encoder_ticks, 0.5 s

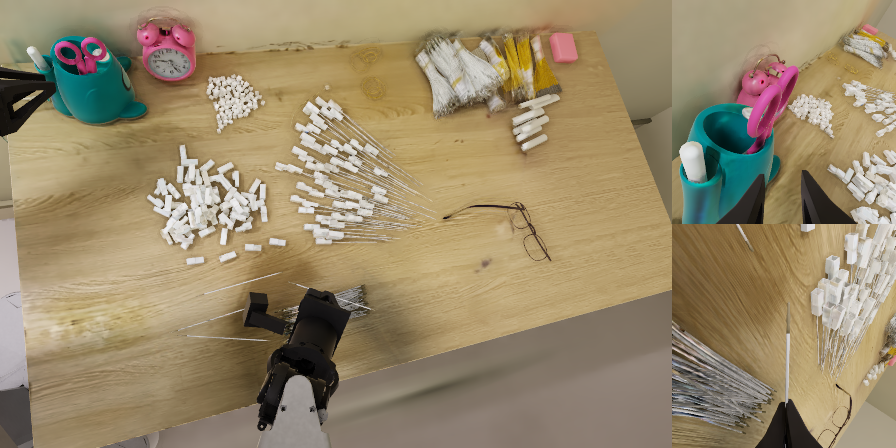R joints -30 -57 64 103 39 -18 27, 585 -216 63, 68 25 -69, 57 42 71, 0. L joints -30 5 2 -127 25 25 -9, 453 240 153, 94 -2 -34, 8 -96 28, 21. Camera 407 -173 776, 35 5 -94, 72 -65 24
1706,1398,2772,3215,2489,1845,2359,0,1705,2108,2071,607,2328,2331,1948,21

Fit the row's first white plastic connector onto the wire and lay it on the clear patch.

1762,1367,2772,3216,2540,1854,2188,0,1705,2108,2071,607,2328,2331,1948,22
